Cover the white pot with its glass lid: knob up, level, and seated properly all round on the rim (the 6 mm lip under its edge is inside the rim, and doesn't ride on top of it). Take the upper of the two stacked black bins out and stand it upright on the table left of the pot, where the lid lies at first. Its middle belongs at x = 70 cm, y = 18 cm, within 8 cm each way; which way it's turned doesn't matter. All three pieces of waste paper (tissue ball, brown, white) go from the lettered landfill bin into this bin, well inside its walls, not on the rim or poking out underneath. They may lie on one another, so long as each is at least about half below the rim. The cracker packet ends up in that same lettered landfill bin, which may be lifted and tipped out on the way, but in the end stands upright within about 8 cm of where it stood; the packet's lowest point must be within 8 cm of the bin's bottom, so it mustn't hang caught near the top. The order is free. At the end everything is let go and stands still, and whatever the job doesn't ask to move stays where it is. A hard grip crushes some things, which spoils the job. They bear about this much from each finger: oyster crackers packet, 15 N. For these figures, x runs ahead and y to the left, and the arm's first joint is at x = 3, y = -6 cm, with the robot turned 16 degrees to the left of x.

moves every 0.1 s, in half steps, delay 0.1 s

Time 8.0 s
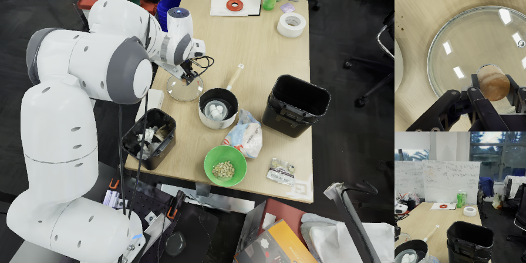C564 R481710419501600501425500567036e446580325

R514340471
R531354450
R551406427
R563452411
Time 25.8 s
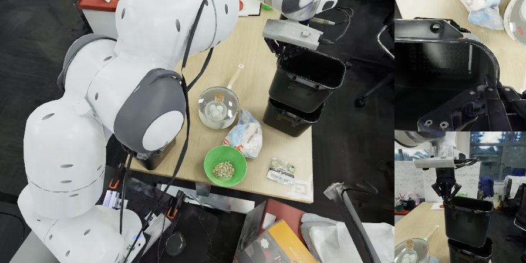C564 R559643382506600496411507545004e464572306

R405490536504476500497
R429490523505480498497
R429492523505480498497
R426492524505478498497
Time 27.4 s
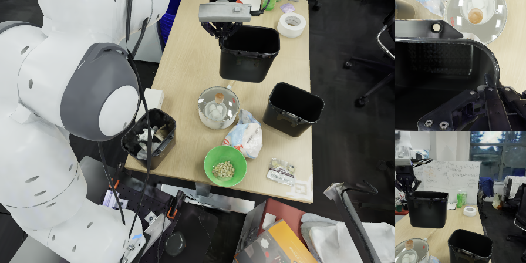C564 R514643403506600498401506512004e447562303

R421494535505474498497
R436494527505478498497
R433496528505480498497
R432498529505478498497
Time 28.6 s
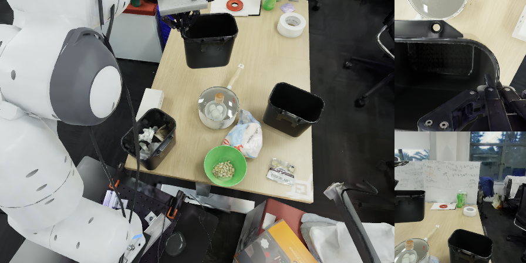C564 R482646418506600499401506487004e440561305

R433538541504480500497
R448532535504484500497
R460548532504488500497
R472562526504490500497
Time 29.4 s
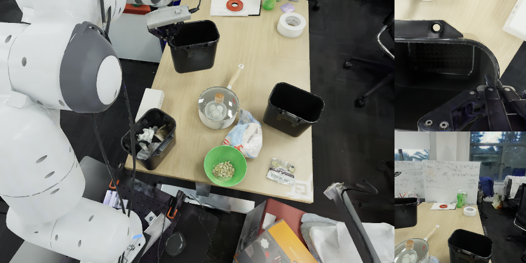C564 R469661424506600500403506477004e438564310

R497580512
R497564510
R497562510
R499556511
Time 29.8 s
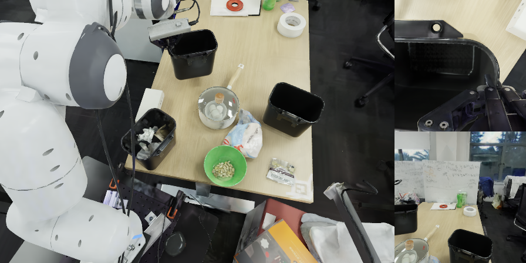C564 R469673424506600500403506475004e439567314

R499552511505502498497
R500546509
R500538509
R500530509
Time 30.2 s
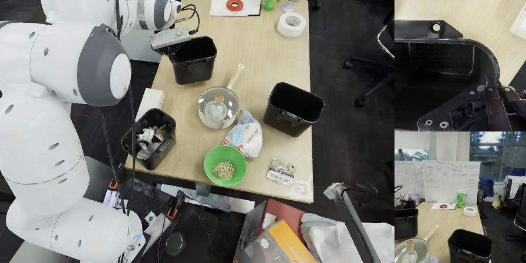C564 R469682424506600500403506475004e440569316

R499522511
R499518511
R500516509
R500516509
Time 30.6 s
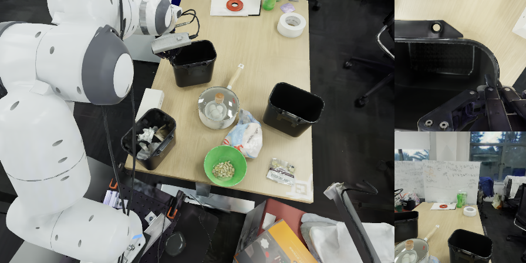C564 R468686424506600500403506476004e440571318

R500516509
R499516506
R499514506
R499512506
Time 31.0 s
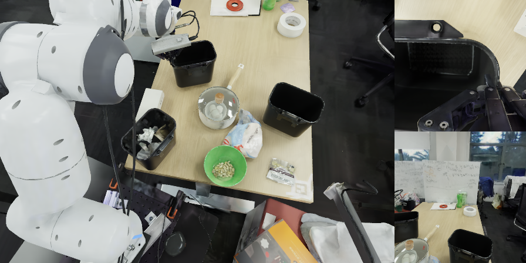C564 R468687424507600500403507476004e440571318

R499510506
R500510504
R502510505
R500508504
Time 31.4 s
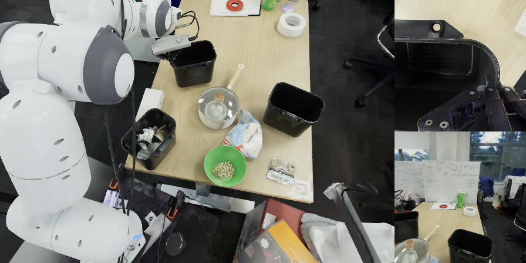C564 R468688425507600501403507476004e440571318

R501506503
R499506502
R500506500
R500506500
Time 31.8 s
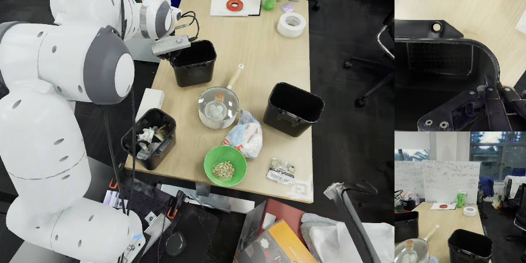C564 R468688425507600502403507476004e440571318

R500506500
R500504500
R500504500
R500504500
R500504500
R500504500
R500504500
R500504500499500502540
R500504500499500502540
R500504500499500502540
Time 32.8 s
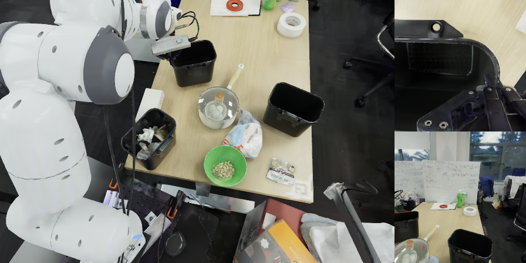C564 R468689425507600502403507476010e440571318

R499494502502500501531
R498484504502500501521
R498478504502500501512
R497480501
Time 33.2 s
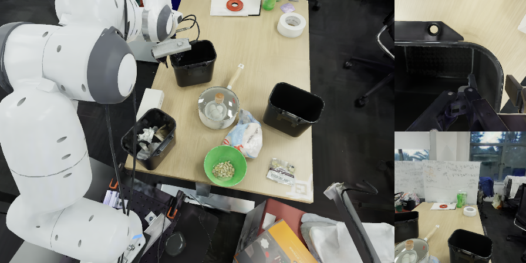C564 R469691425507600502403507476044e441572319

R496482498
R497488496
R496494494
R497500492
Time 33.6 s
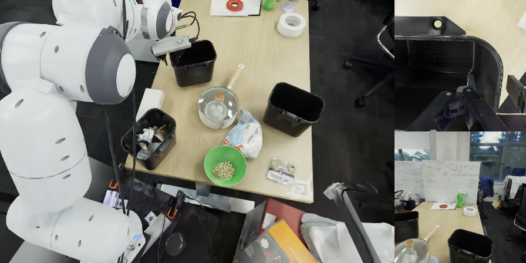C564 R469689426507600503403508476045e441572319

R497502492
R496502494
R497502496
R497460496
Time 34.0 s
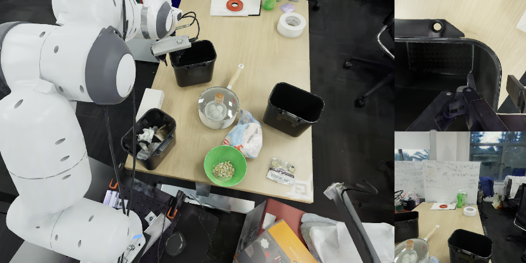C564 R469689425507600502403507476045e441571318

R499420497
R492394470
R487382440
R481414415
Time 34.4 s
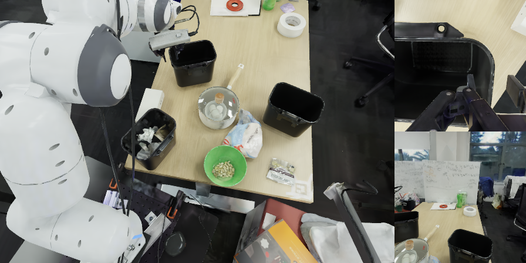C564 R468679424507600502403507477045e439568314

R477448396
R477476387
R483494412
R484494419
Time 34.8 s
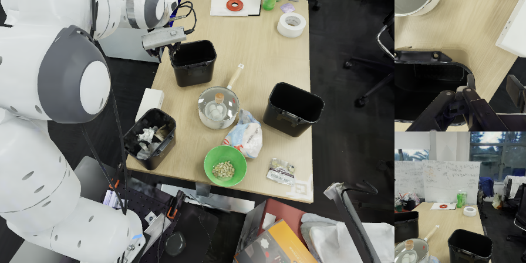C564 R466670413506600501403506478045e436560304

R483492421504496500500
R482490413506496501500
R486490433507496499500
R486488429509496500500
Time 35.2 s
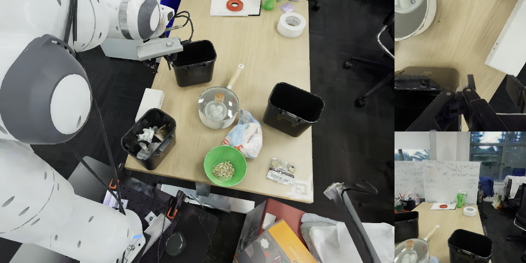C564 R463669399506600498403505478045e433554293

R485488426509496500500
R483488416507496499500
R488488434507496499500
R487492440503504499500
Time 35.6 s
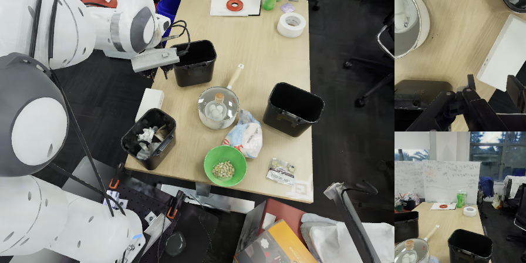C564 R460668387506600498403505477045e430551283

R486496447499512502500
R491498464499512502500
R493498474489522504500
R494498484482532505500
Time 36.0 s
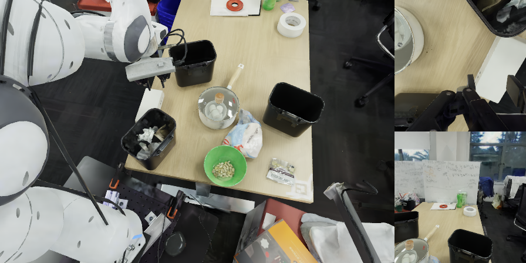C564 R458668378505600496402504481045e428550277

R495498491477540507500
R497498501474542507500
R498502508471544508500
R500506513470546508500
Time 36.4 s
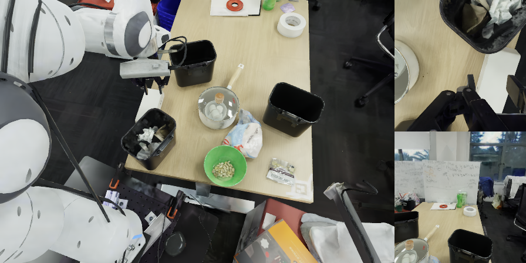C564 R456668372500599483400500498045e428550279

R499510515470546508500
R501510516468546507500
R502510514468546507500
R502510514468546507500
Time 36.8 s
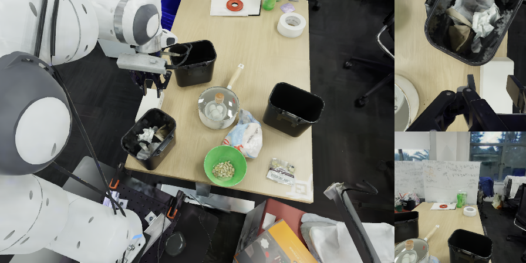C564 R455668369491595469402498521045e431552286

R502512514470546508500
R503512512470546508500
R503512512468546507500
R506512512468546507500
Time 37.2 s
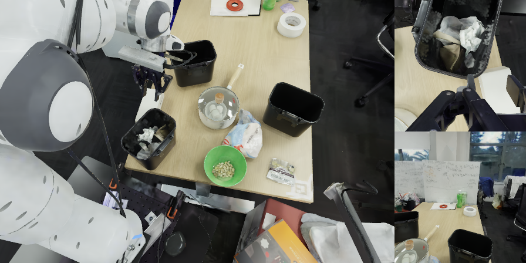C564 R453669367480589458408498539045e435554293

R505512513468546507500
R505514513468546507500
R506512516476534504500
R508512520486520502500
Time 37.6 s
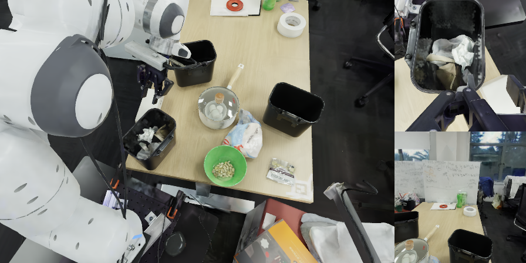C564 R452669365465579450420502560045e439558300

R510508520492512498500
R508504520495508497500
R508502520497506496500
R509504518
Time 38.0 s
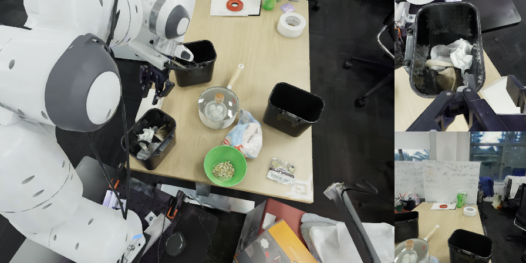C564 R452670365462577449423504564045e441560303

R508506515
R506506510
R502506505
R498504504
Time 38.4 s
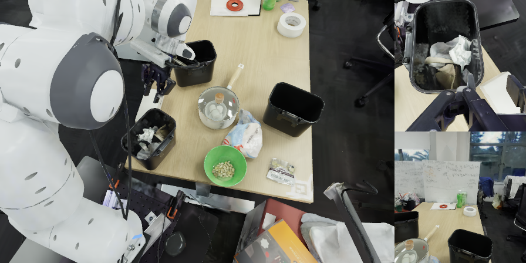C564 R453670367461577449425505566045e441561304

R497500501
hold
R501496498
R502498496
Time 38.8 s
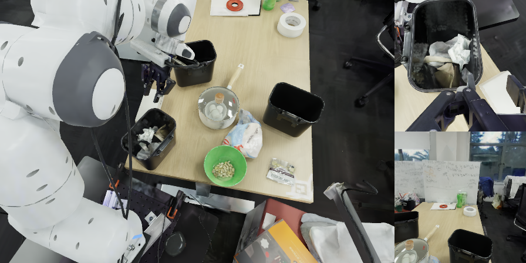C564 R453671368462577449425506565045e441562305

R502498496
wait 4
R488520479
R479542461
R473554451
R467568449
R464572447
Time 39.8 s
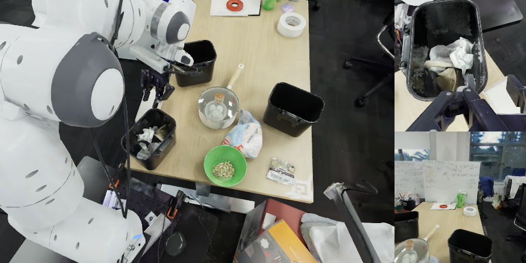C564 R451675364461575447425507566045e441561305

R464566451507498499500
R466560455507498499500
R476538471507498499460
R486520482509498500460
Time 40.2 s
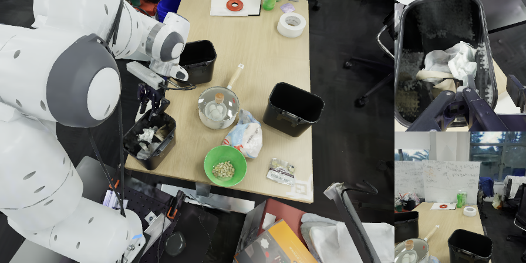C564 R447684358461575447425508566045e440561304

R492508494509498500460
R496502498509498500467
R496502500509498500477
R496504500509498500487
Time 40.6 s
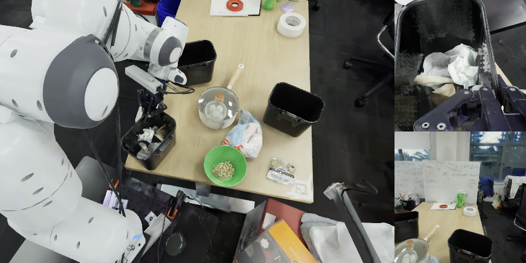C564 R445686356461575447425508566009e439560303

R496504498506498501500
R496506498
R498506499
R500506500
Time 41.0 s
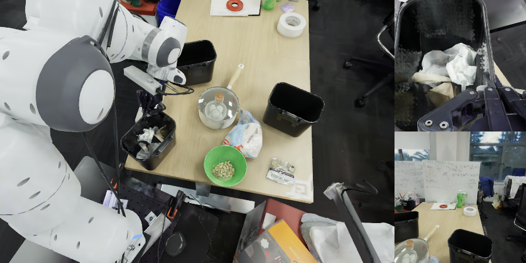C564 R445686355462577449425506566004e439559302

R500506500
R500506500
R500506500
R500462500
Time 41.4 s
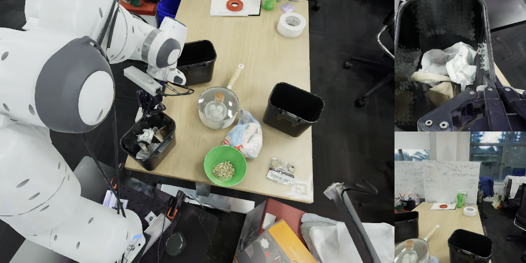C564 R445686355461577450425505566004e439559301

R500420500
R500372500
R500332500
R503356499
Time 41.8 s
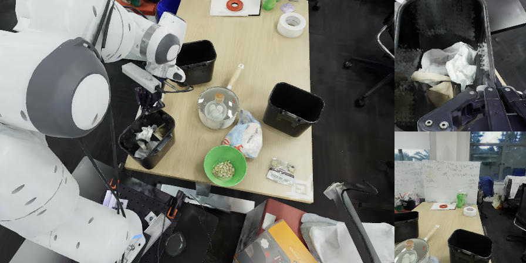C564 R445680356461577450424504565004e438557298

R503398499
R503444495493502497496
R501470494490502497496
R502480492489502499496
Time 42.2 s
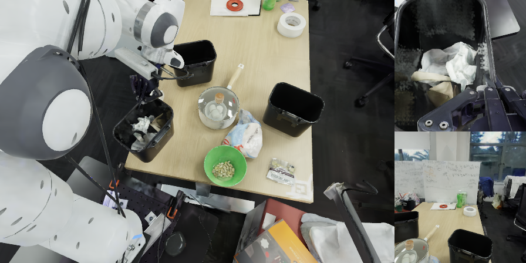C564 R445667356462579452424502565004e435554291

R503480495489502499496
R504482497492502498496
R505486503495502497496
R507492503
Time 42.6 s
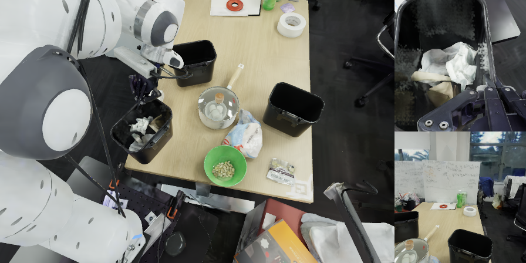C564 R444665355461577450425504566004e435554291

R508496502
R506500501
R505502498
R505502498
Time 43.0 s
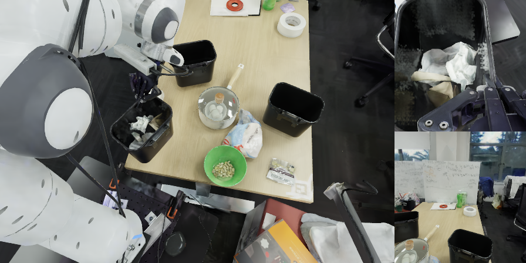C564 R445664356461577449425505566004e435554292

hold
hold
hold
hold
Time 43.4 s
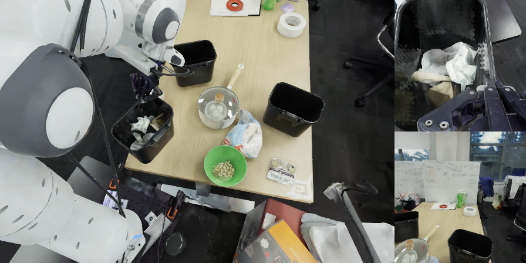C564 R445664355461577449425506566004e436554292

hold
R520472523508504493496
R544446548517508484496
R566416570526514475496
R576398581530518470496
R579390585534520467496
